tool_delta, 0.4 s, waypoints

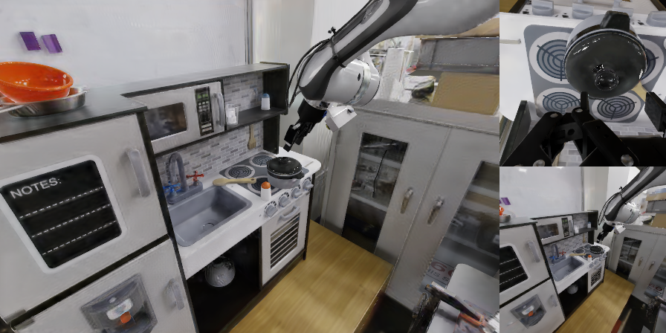R 128 321 719, -32 91 27, -64 0 -77, 60. Camera 732, -2 48 88, 100 4 0

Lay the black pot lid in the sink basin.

R500499570500500500495
